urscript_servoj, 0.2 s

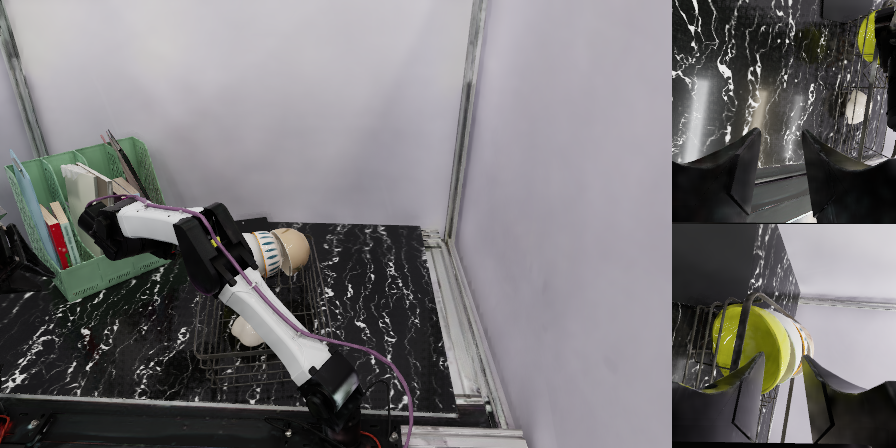R joints 59 145 135 -59 71 -13, 396 42 172, 87 -38 -31, 21 -27 94, 36. L joints 25 47 43 -51 38 -15, 208 284 182, 68 -35 -64, 21 -75 63, 39. Camera -547 -319 732, 87 4 -48, 4 -100 0
servoj([1.0327, 2.5262, 2.3533, -1.0236, 1.2314, -0.2272]) # right
rq_move(156) # right
servoj([0.4410, 0.8187, 0.7571, -0.8905, 0.6575, -0.2558]) # left
rq_move(146) # left

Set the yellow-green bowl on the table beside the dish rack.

servoj([1.0370, 2.4653, 2.1569, -0.7755, 1.3163, -0.3760]) # right
rq_move(153) # right
rq_move(147) # left
